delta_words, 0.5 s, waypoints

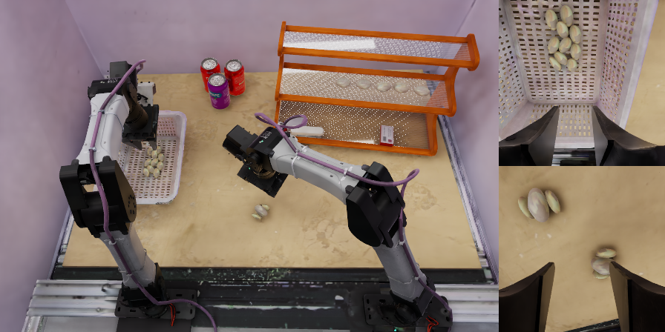R -5 877 460, 9 93 37, 84 13 -53, 59. L -309 809 552, 0 96 28, 100 0 -1, 36. Camera 963, -4 86 51, 100 4 0

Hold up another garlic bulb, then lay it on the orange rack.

R right 1 down 29 near 45 tipnear 8 cw 8 tipright 5 open 1 L open 1
